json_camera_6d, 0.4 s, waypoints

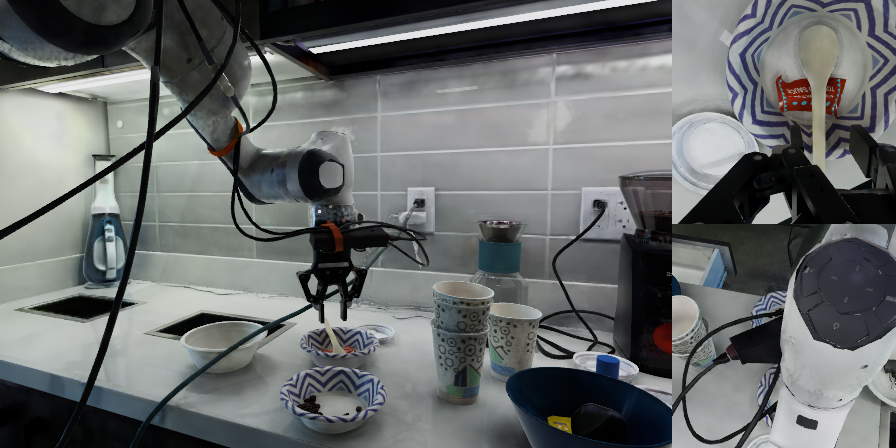R -7 178 774, 1 100 9, -96 4 -29, 41. Camera 323, -1 -100 -9
{"arm": {"position": [-0.007, 0.178, 0.774], "rotation": [0.289, 0.082, -0.954, -0.957, 0.036, -0.287], "gripper": 0.041}}

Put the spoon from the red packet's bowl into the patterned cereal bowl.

{"arm": {"position": [-0.008, 0.218, 0.773], "rotation": [0.311, 0.082, -0.947, -0.950, 0.040, -0.308], "gripper": 0.028}}
